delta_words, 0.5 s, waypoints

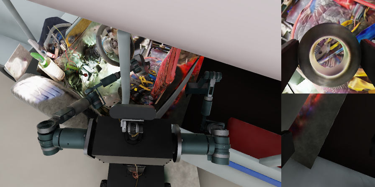R 398 1126 586, -2 100 3, 100 2 0, 80. L 57 1125 854, 37 81 47, 34 35 -87, 61. Camera 1263, 1 88 47, 100 -1 0

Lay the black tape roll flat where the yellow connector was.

L left 8 down 25 near 36 tipnear 6 cw 8 tipleft 4 close 11
